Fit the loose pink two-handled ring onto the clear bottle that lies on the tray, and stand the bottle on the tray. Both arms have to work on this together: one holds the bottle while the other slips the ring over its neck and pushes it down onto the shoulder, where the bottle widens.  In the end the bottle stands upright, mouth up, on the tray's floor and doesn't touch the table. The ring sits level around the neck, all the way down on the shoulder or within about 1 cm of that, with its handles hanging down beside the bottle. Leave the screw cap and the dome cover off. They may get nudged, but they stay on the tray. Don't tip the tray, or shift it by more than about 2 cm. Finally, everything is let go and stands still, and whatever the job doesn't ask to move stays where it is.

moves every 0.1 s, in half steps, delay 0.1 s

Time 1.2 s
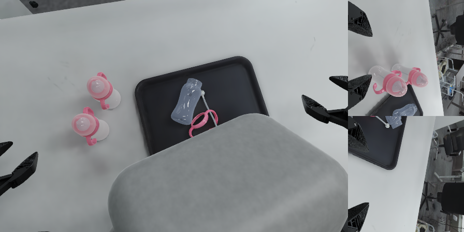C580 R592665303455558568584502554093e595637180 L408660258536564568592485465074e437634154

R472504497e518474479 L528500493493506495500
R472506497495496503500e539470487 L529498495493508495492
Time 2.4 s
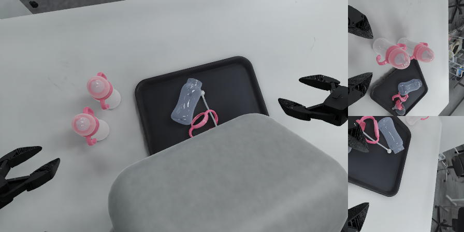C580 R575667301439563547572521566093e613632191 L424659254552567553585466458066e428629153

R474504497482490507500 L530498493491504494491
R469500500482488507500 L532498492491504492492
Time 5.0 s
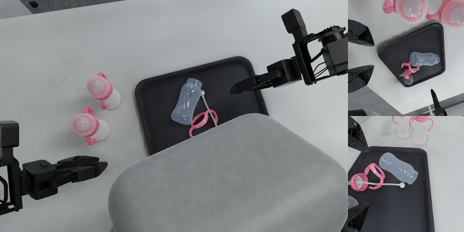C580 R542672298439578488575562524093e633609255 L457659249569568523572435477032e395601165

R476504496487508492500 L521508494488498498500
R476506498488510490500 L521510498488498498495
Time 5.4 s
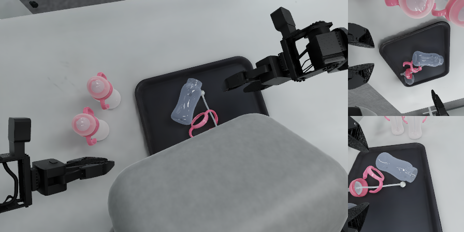C580 R537673298445582484582557510093e630611259 L462661249570569519572432484026e391596170

R474502495491508492500 L521508498490498498500
R475502493492508490500 L520510500490498498495
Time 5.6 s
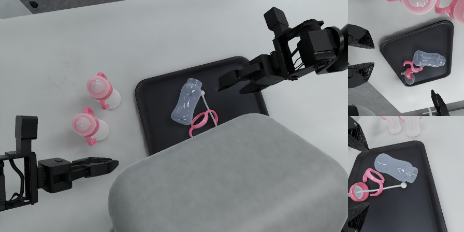C580 R534673298447583484584554505093e629612260 L464662249570569517571431487025e390595172

R472502495490512488500 L524512502488496498495
R467502492488512488500 L526512501488496500500
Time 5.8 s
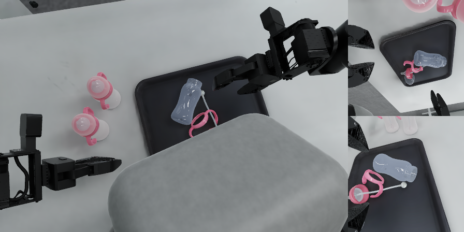C580 R532674298449585483586551500093e628613261 L465663249570569516571431490022e388594174

R475502493492508490500 L521510498490498500500
R472502495494510491500 L522510500490498498500
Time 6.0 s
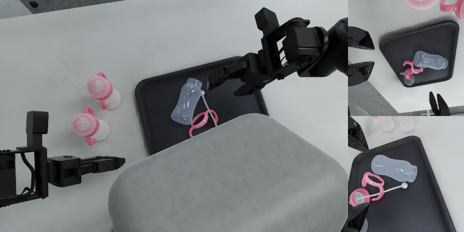C580 R529674297453586482588547494093e626614262 L468664250570570514571430494021e387593178

R472504497492514486500 L524512502488496500500
R467502492490514486500 L524516502488494500500
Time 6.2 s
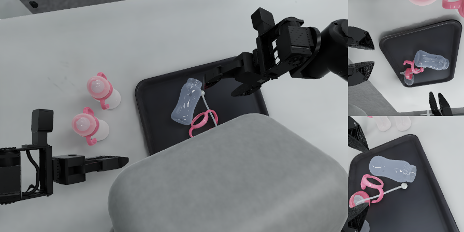C580 R527675297457588482590541487093e624616263 L470665251569571513572430498021e385592181

R473500493494510491500 L520512500492496500500
R473500493496510491500 L520512500490498500500
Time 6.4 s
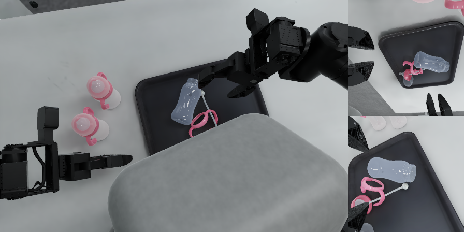C580 R524675297459590482591538482093e622618264 L472666251569571512572430501021e384591184

R472502495494512487500 L524514504488496500500
R467502492494512487500e474504528 L525518507488496500500
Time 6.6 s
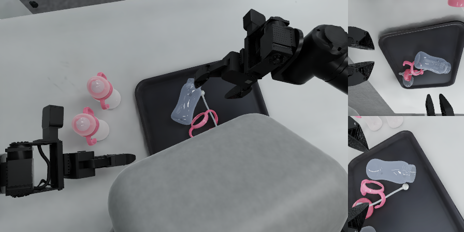C580 R523675297462591482592534478093e621619266 L474667252569572511572430504021e384591187

R472500495496510489500e483494525 L520514502490496500500
R474500495496510489500 L518514501492496500500
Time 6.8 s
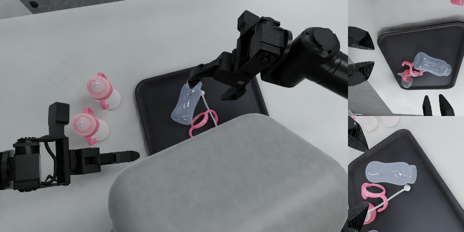C580 R519676297466592482592528472093e618619269 L476669253569572510572431509021e383590191

R472502497494514487500 L522516504490496500500
R474502495496510489500 L522514502490498500500
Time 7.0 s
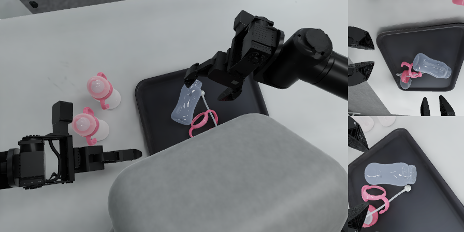C580 R518676297469593482591524467093e615620270 L478670254569572509571431511021e382589194

R485500495e490488519 L520514504491496502500
R494500497e505476515 L521516506489494502500
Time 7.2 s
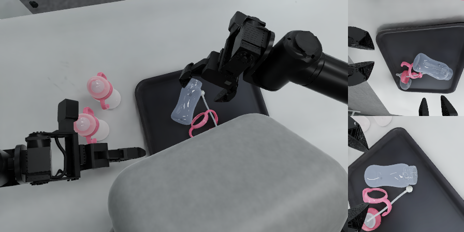C580 R515676296470594482591523466093e614620272 L479671255568573509572432514021e382589199

L526516503490494500500
L524518502489494502500
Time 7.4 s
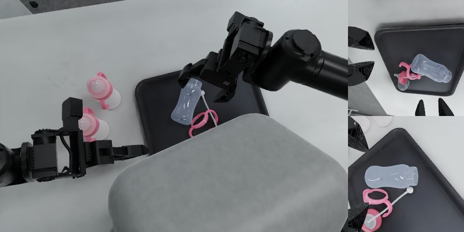C580 R516676296471594482591522466093e614619273 L482673256567574508571433520021e381588204

L524518502489494502500
L526516503489494502500
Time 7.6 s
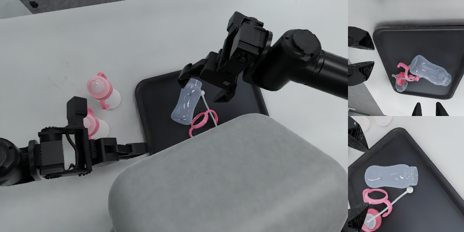C580 R516676296471594482591522466093e614619273 L484674257567574507571434523021e381588207

Re507480507 L522514502489494502500
Re508478510 L522514502491494502500
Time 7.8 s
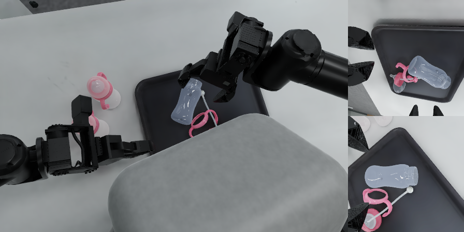C580 R515676296470594482591522466093e614617274 L486676258565575507571436528021e382587213

L524516504491494502500
L526518503489494502500
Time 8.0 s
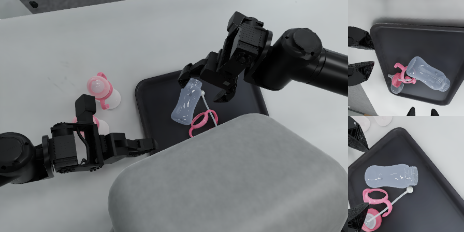C580 R516676296471594482591522466093e615616274 L489678259565576506571437532021e382587217

L524518504489494502500
L523516506489494502500
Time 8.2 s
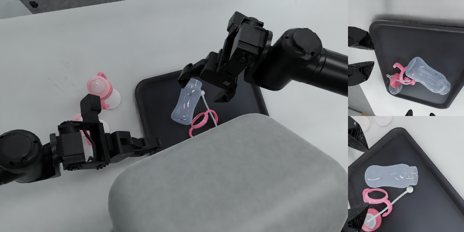C580 R516676296471594482591522466093e615616274 L491679260564577505570439536021e383588222

L523516508491494502500
Re505484505 L521514506493494503500
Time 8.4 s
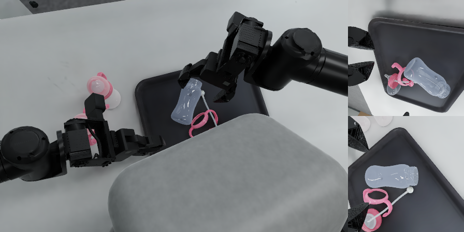C580 R516676296471594482591522466093e615616275 L493680261564577504570440539021e384588225

Re505484505 L521514506491494502500
L523516506491494502500
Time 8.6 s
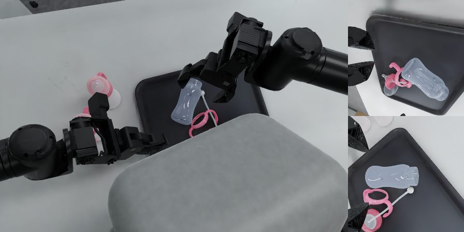C580 R516676296471594482591522466093e615615275 L495682261563578504569442542021e385588229

L525518509493492505500
L525516507493492505500
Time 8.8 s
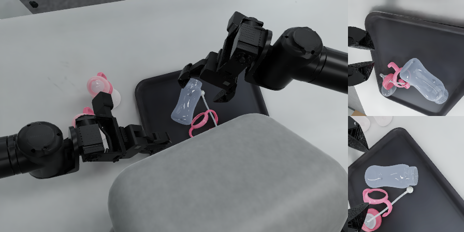C580 R516676296471594482591522466093e615614275 L497684263561579504569444546021e387589233

L526512503491494502500
L521512506494494501500e512522521
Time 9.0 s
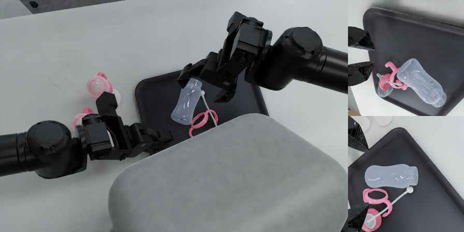C580 R516676296471594482591522466093e615614275 L499685263560580503568446549021e389591236

L517512507495494503500e512526514
L515510505496496501500
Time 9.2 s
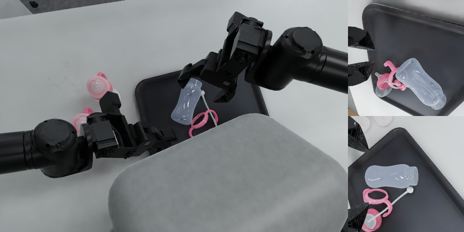C580 R516676296471594482591522466093e615614275 L500687264559581503568448552021e390593238

L518506503496496501500
L513508505496496501500
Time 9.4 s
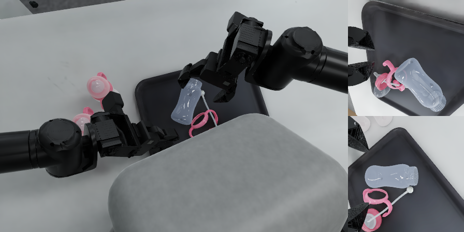C580 R516676296471594482591522466093e615614275 L502687265559581503567449554021e391594240

Re503488505 L514506503496496501500
Re503488505 L511508504e506526501
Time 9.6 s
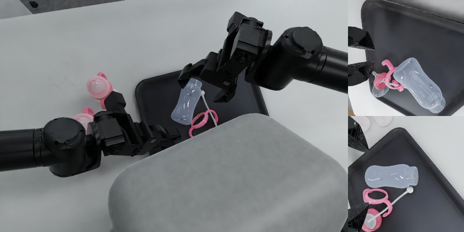C580 R515676296470594482591522466093e615613276 L503688265558581503567450555021e392595241

L511506504496498501500e505530497
L509506504496496501500
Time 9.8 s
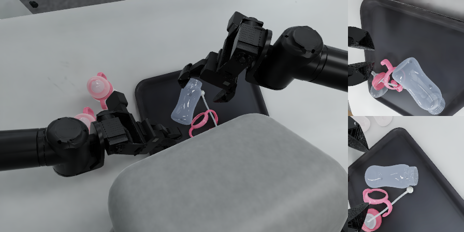C580 R516676296471594482591522466093e615613276 L504689265558582502567451557021e392598241

L509504506
L510504502498498500500
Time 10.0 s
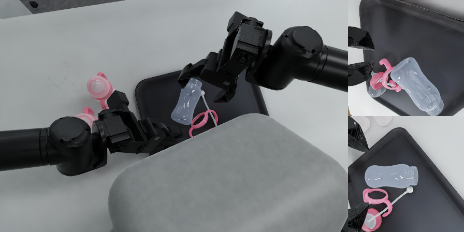C580 R516676296471594482591522466093e615613276 L505689266557582502566452558021e393599242

L508504501496496499500e503522494
L507506503e502526490
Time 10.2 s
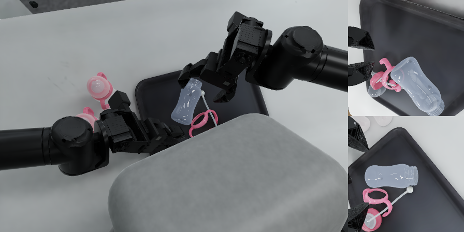C580 R516676296471594482591522466093e615613276 L506689266557582502566453559021e393600241

L507504503498496502500
L505504505
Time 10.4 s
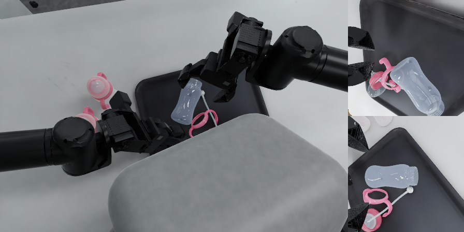C580 R516676296471594482591522466093e615613276 L506690267557582502565453560021e394602241

L508502501
L508504501498498500500e503522493
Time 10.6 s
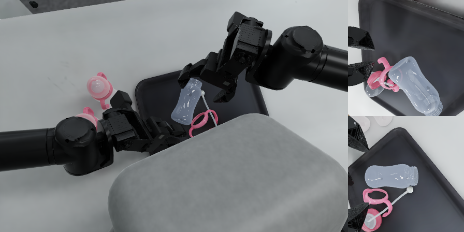C580 R516676296471594482591522466093e615613276 L507690267557582502565454560021e394603241

L508504501e504528489
L506504501498496500500
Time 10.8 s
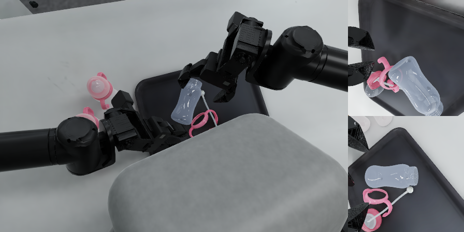C580 R516676296471594482591522466093e615613276 L508691267557582502565454561021e394606241

L503504505498496502500
L506504503
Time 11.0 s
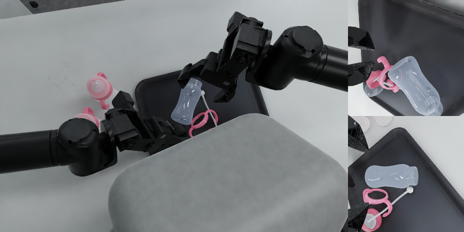C580 R516676296471594482591522466093e615613276 L508691267556583502564455562021e395606241

L506502501e505516495
Le501514492
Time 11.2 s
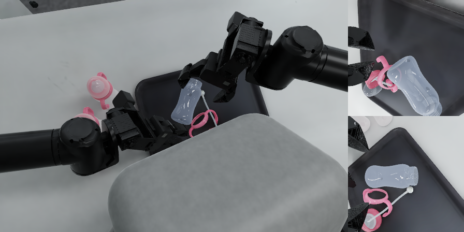C580 R516676296471594482591522466093e615613276 L508691267556583502564455562021e395607241

hold
hold
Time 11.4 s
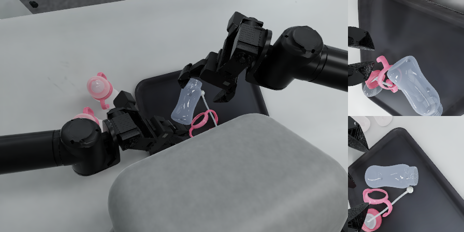C580 R516676296471594482591522466093e615613276 L509691267556583502564455562021e395608240

hold
L506510499
L514518499
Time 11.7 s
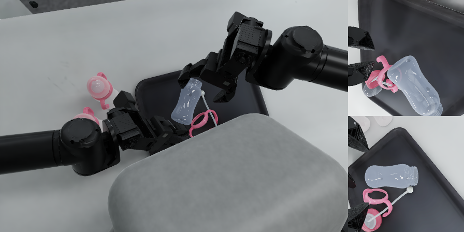C580 R516676296471594482591522466093e615613276 L509692268556583502564455562021e396609241

L521524498498498500500
L521526496e518534501
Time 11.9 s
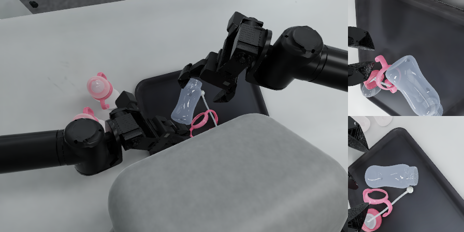C580 R516676296471594482591522466093e615613276 L511694268556583502564455563021e397611241

L519526495e517536497
L521524496
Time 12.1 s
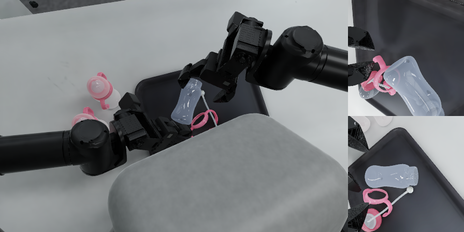C580 R516676296471594482591522466093e615613276 L513697267556583502563455563021e399614241

L520522500
L520522500
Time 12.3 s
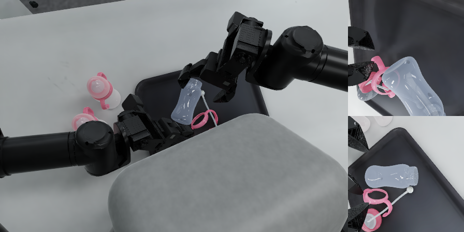C580 R516676296471594482591522466093e615613276 L514699267556583502563455563021e400616242

L515516497
L513518496e513526494
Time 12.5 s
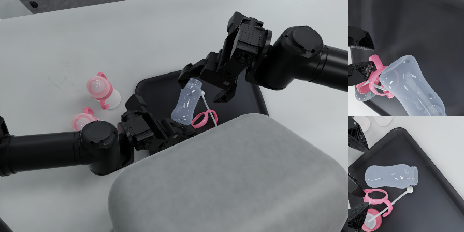C580 R516676296471594482591522466093e615613276 L516701267556583502563455563021e402618242

L514522499e516530493
L515518497
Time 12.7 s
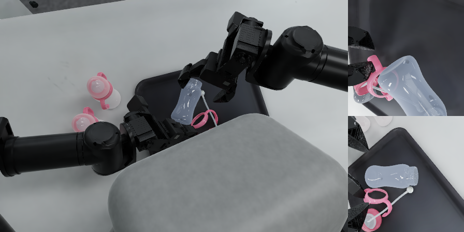C580 R516676296471594482591522466093e615613276 L517703267556583502563456563021e403620242

L511506498500500500479
L500504498500498502479
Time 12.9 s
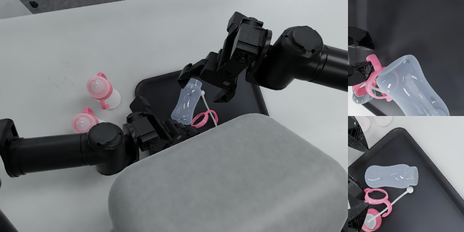C580 R516676296471594482591522466093e615613276 L518703267556583502563455563014e404621242

L500502498500500500486
L501502496498500500491
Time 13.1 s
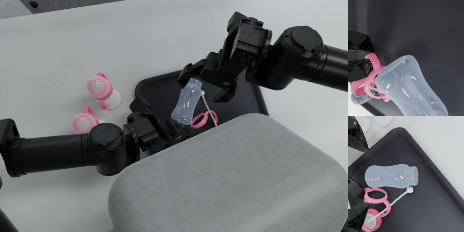C580 R516676296471594482591522466093e615613276 L518703267556583503563455563010e404621242

L500502498498500500491
L500502498500500500491
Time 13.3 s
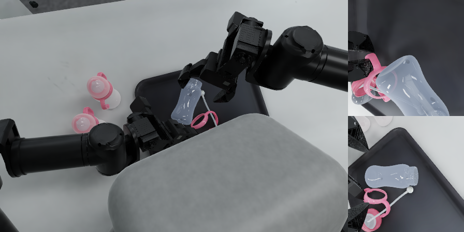C580 R516676296471594482591522466093e615613276 L518704267556583502563455563010e404621242

L500490498
L502478498
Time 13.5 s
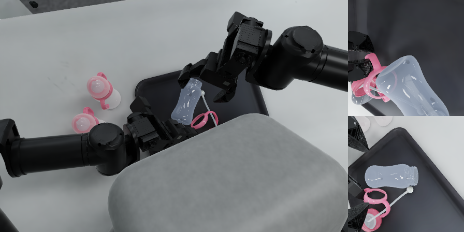C580 R516676296471594482591522466093e615613276 L518703267556583502563456563010e404621242

L504468499
L503464505
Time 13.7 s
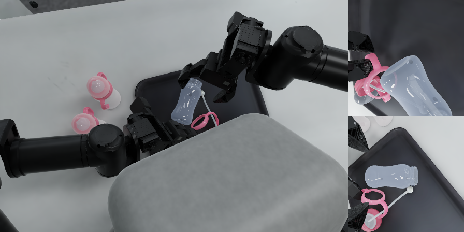C580 R516676296471594482591522466093e615613276 L518701266556583502563456563010e403620242

L504464503
L503466505e498504491
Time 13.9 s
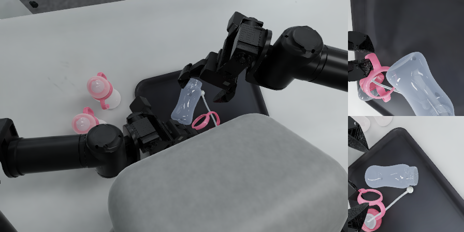C580 R516676296471594482591522466093e615613276 L518698266556583502563456563010e403620242

L506466503e498506489
L506466503
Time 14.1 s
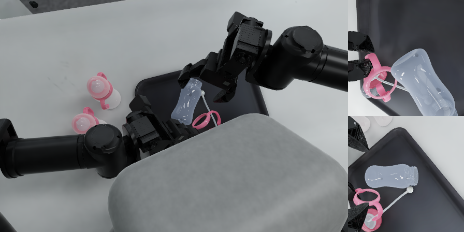C580 R516676296471594482591522466093e615613276 L519695266556583502564456563010e403620241

L504476503
L501488504
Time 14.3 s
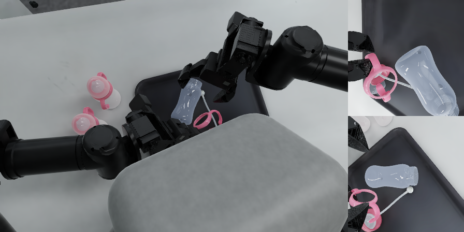C580 R516676296471594482591522466093e615613276 L519692266556583502563456563010e403620241

L499494504
L499494504
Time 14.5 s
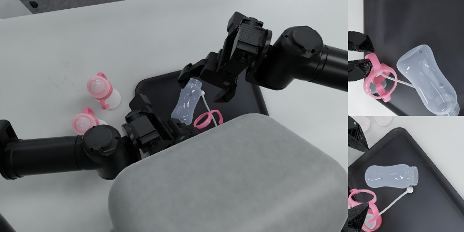C580 R516676296471594482591522466093e615613276 L519692266556583502563456563010e402620241

L499494504e499506494
L499496504e499506494
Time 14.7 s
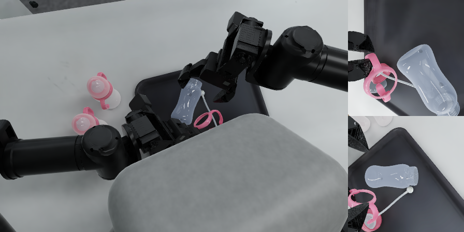C580 R516676296471594482591522466093e615613276 L519692266556583502563456563010e402620241

hold
hold
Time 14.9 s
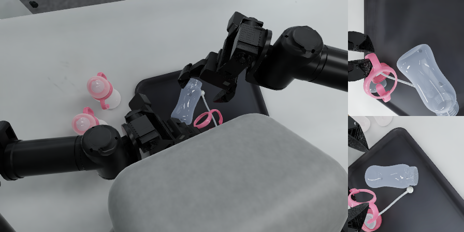C580 R516676296471594482591522466093e615613276 L519691266556583502563455564010e402621240

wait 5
L495490503508510501491
L493478507517520505491
